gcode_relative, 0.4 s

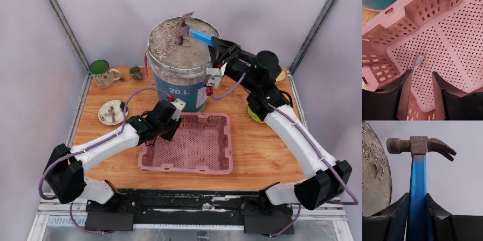R 385 -69 489, 60 79 14, -1 -17 99, 25. L 268 75 145, 56 -33 -76, -55 -84 -5, 32. Camera -175 5 968, 51 3 -86, 2 -100 -2

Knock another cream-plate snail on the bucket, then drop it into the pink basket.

T1 G91 G1 X0.0 Y0.0 Z0.0 A0.0 B0.0 C0.0 S0.0
T2 G91 G1 X6.4 Y15.1 Z0.3 A0.5 B0.4 C1.1 S31.7
